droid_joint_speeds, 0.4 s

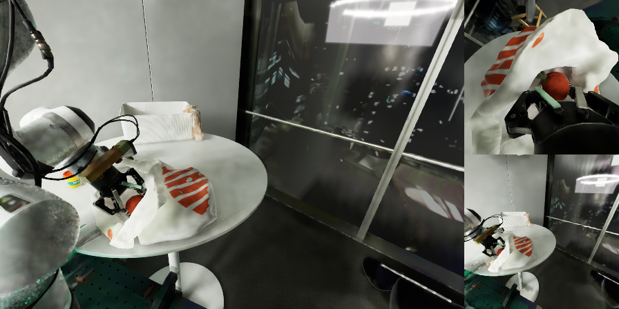R joints 7 -7 31 -161 -49 134 -3, 317 95 40, 25 -56 -79, -94 4 -33, 66. Camera -60 -342 488, 84 32 -44, 38 -92 6

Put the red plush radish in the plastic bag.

[0.00, 0.00, 0.00, 0.00, 0.00, 0.00, 0.00, 0.71]
